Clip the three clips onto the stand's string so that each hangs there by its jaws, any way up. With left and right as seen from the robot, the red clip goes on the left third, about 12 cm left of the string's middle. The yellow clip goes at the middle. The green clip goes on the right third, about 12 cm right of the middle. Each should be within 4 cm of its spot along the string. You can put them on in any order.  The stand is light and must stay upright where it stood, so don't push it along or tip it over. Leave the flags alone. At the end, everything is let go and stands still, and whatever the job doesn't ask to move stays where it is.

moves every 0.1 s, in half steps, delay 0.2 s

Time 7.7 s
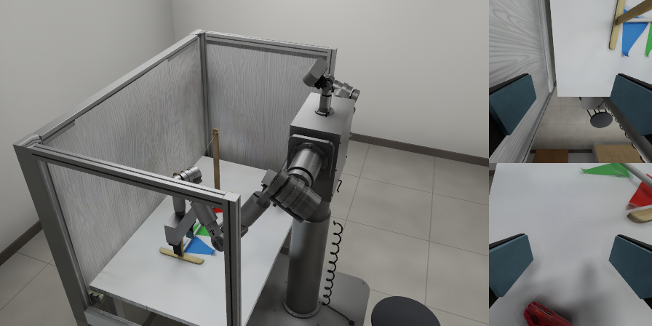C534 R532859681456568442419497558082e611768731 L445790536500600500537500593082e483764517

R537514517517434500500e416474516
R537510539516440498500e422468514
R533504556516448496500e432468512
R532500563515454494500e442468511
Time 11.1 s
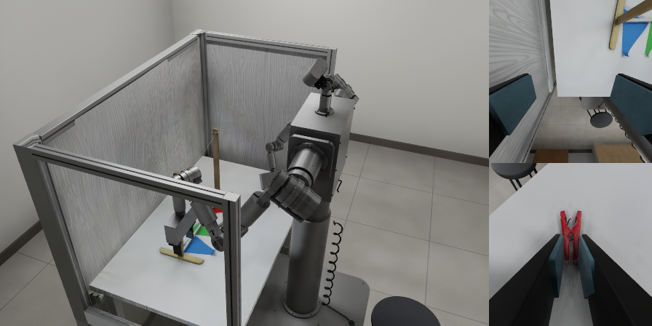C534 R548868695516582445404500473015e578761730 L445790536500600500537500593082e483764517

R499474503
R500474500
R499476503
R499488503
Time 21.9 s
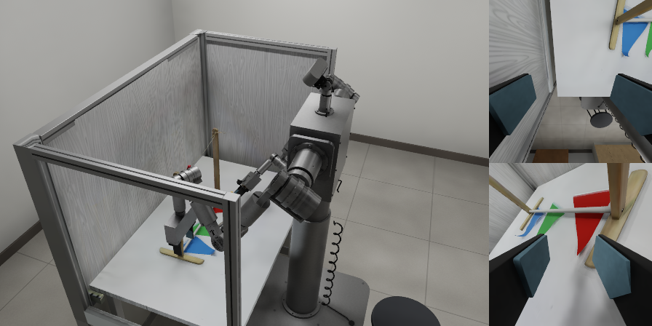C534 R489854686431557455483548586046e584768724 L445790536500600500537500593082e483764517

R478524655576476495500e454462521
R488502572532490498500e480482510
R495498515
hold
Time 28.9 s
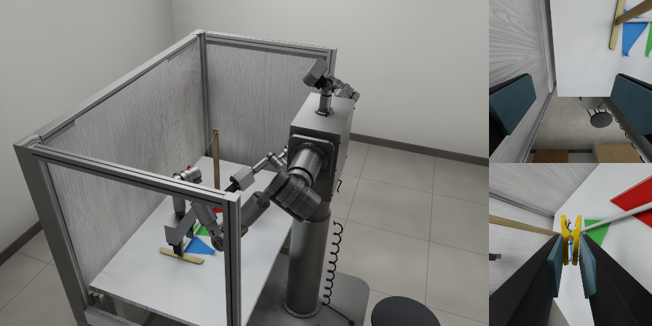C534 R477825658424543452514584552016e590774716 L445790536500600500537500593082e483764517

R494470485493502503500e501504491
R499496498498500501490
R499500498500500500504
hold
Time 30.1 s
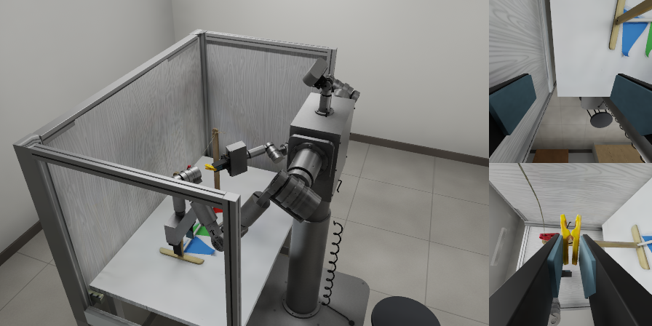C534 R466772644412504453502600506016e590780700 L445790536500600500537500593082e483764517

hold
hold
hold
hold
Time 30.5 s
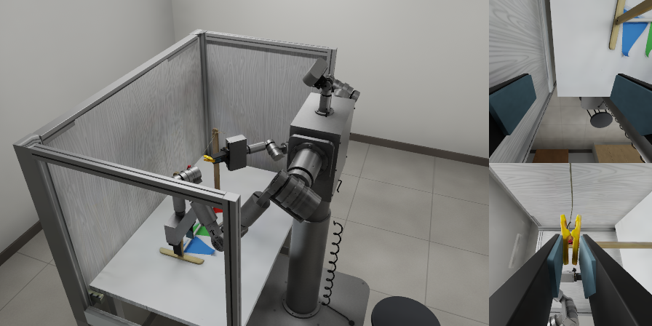C534 R465766644411499455499600499016e589781696 L445790536500600500537500593082e483764517

R491500506
R486500508
R489498504
R489498504
R488498507
R491498504
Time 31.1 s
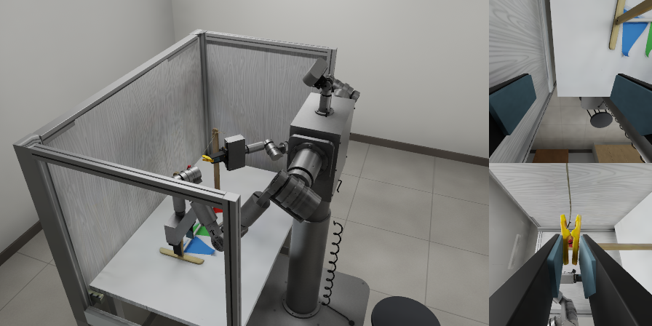C534 R464766645411500455500600499016e588780697 L445790536500600500537500593082e483764517

R491500504
R491500506
R491498506
R493498503
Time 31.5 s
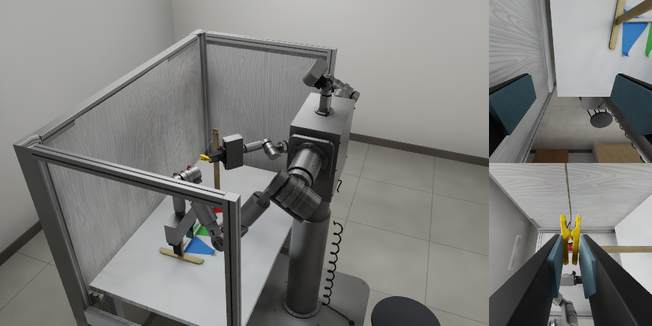C534 R461766646411500455500600499016e586779698 L445790536500600500537500593082e483764517

R493500503
R493500503
R494500502
R494500502
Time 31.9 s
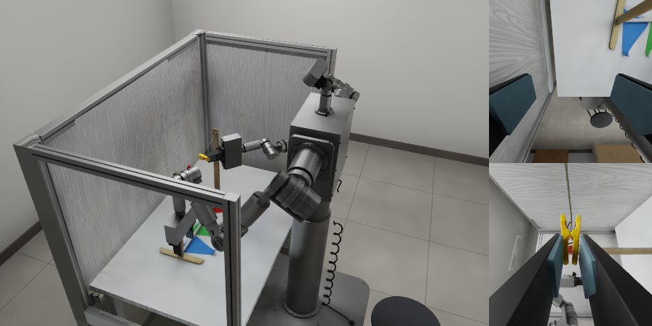C534 R460766647411500455500600499016e585779699 L445790536500600500537500593082e483764517

R494500502
R496500501
R496500501
R496500501
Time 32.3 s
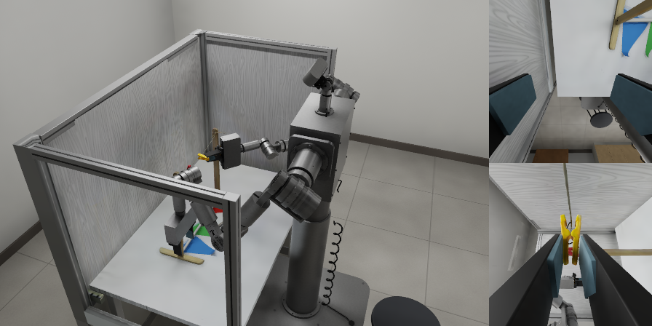C534 R459766648411500455500600499016e583778699 L445790536500600500537500593082e483764517

R496500501
R497500503
R497498503
R494500502
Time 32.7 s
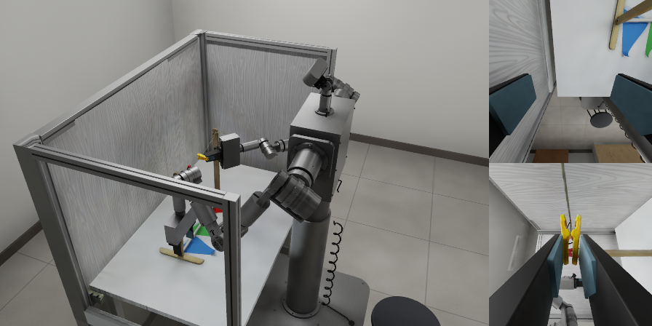C534 R458766648411500455500600499016e583778699 L445790536500600500537500593082e483764517

R494500502
R496500501
R496500501
hold
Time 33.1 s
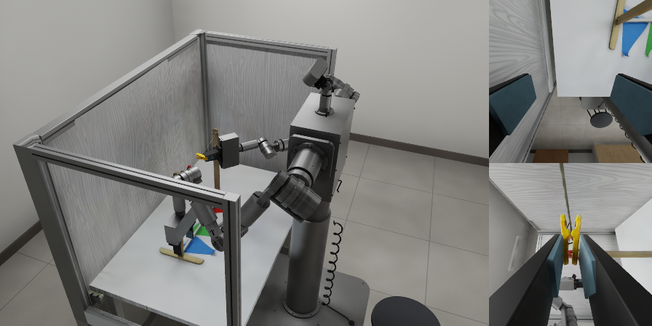C534 R457766649411500455500600499016e582778700 L445790536500600500537500593082e483764517

hold
hold
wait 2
R500500500500500500531
R500500500500500500531
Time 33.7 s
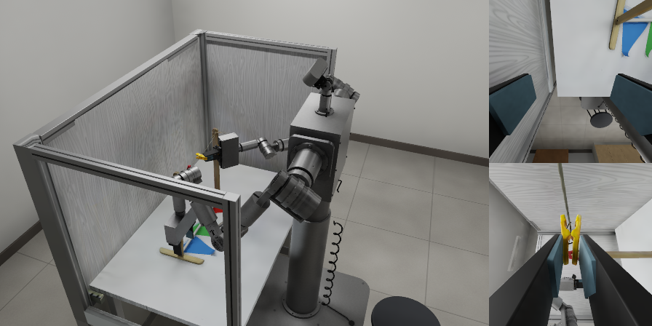C534 R457766649411500455500600499016e582778700 L445790536500600500537500593082e483764517

R500498500500500500517
hold
hold
hold
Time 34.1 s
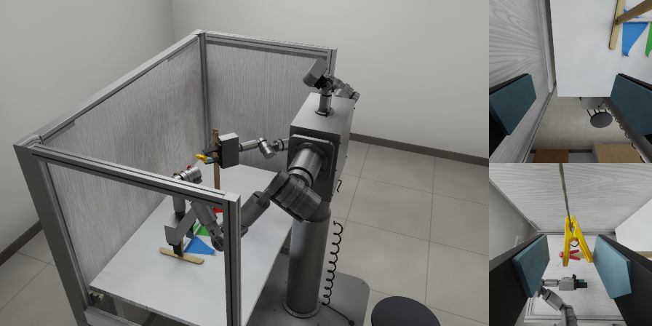C534 R456766649411500455500600499046e582777700 L445790536500600500537500593082e483764517

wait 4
R520502503e518506508
R560502510e556514516
R569502511e564516515
R535502507e533508508
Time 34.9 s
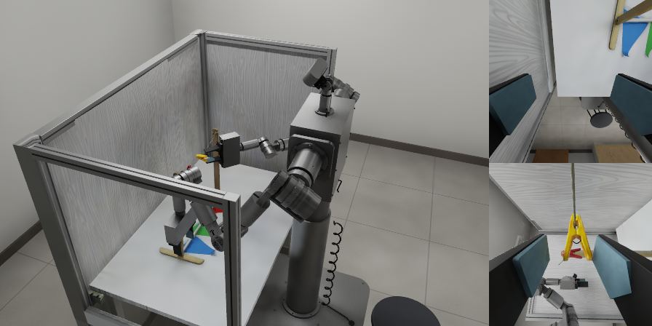C534 R460765649411499455499600499046e584778701 L445790536500600500537500593082e483764517

R507504501
hold
hold
hold
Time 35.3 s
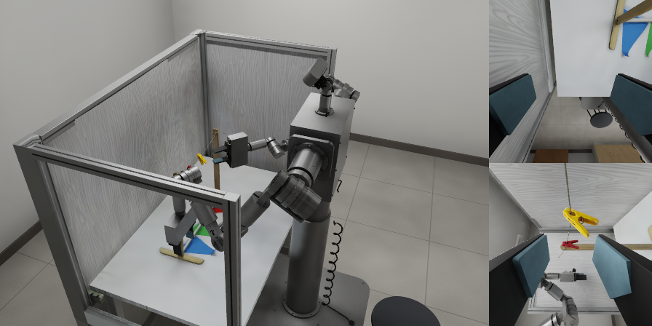C534 R467766650411500455500600499046e591780702 L445790536500600500537500593082e483764517

hold
hold
hold
hold
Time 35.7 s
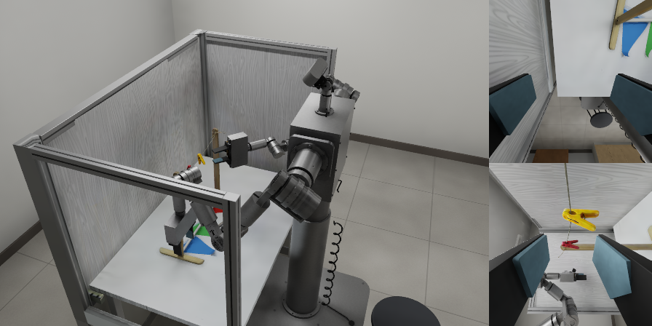C534 R467766650411500455500600499046e591780702 L445790536500600500537500593082e483764517

hold
hold
hold
R502522510507500497500e506498509
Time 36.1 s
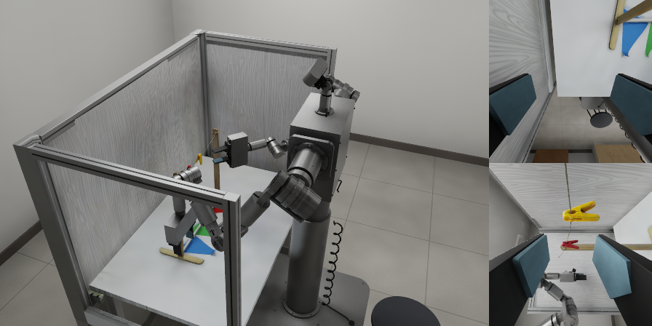C534 R467766650411500455500600499046e592780703 L445790536500600500537500593082e483764517

R514582535527504491500e524498527
R537654571549506482500e549496547
R570714610569504472500e571488564
R610746650583500465500e586478575
R650754681589494460500e595466580
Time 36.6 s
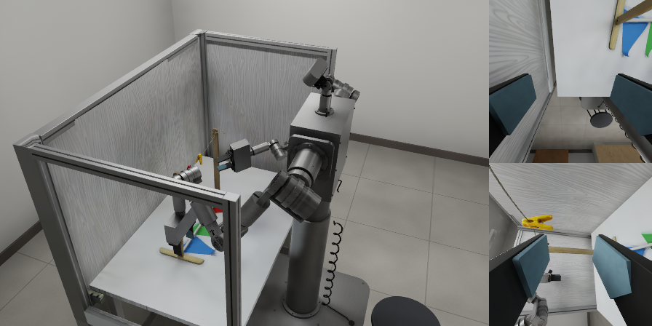C534 R472789662410520460509596526046e599778710 L445790536500600500537500593082e483764517

R686734701592486455500e597454580
R617626619551490471500e554470543
R627602623547488472500e551464542
R686624678568478460500e567446555
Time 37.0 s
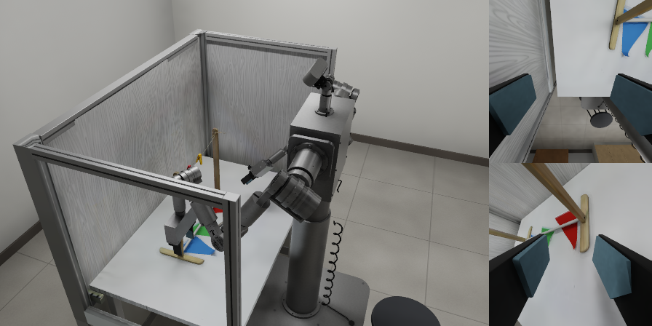C534 R503839698425563482529556578046e617771726 L445790536500600500537500593082e483764517

R704608690568476453500e565438556
R657562644549480465500e546450540
R595528587529488480500e527468524
R537508533510496492500e510488509
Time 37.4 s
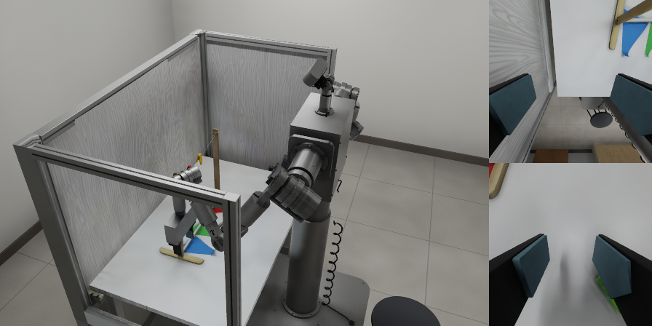C534 R538860731446584505524509597046e628762735 L445790536500600500537500593082e483764517

R507502506
hold
hold
hold
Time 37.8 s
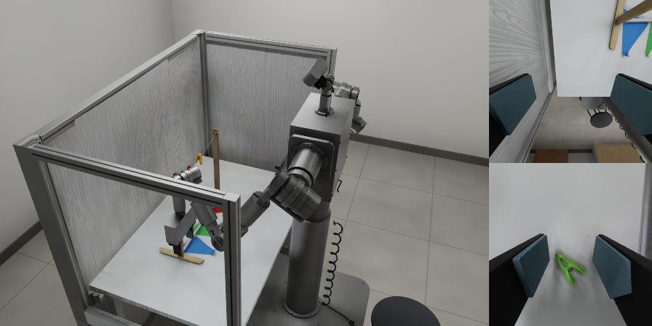C534 R546862739451586510520500598046e631758737 L445790536500600500537500593082e483764517

hold
R498506494500500500520
R495512487500500500520
R497514486500500500507
R497514488
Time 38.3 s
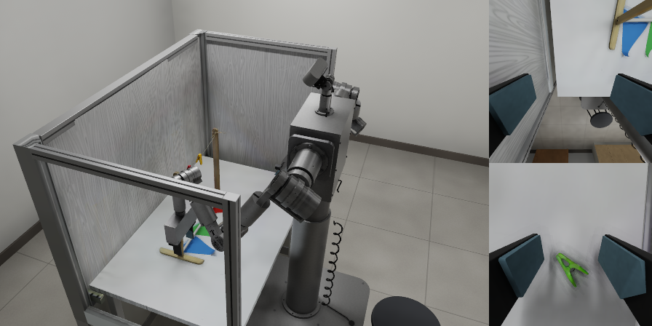C534 R546863738451586510520500598062e631759737 L445790536500600500537500593082e483764517

R498516494
R499518498
R499516498
R499512498
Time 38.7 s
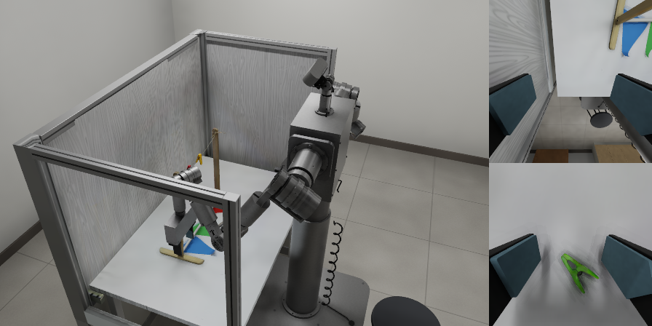C534 R546866736451586510520500598066e630762734 L445790536500600500537500593082e483764517

R500508500
R500504500
R508502493
R514502486
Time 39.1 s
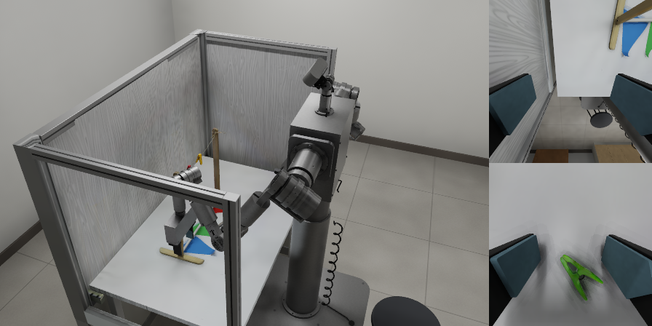C534 R545868736451586510520500598066e629764732 L445790536500600500537500593082e483764517

R517502483
R516500481
R512500482
R509502484
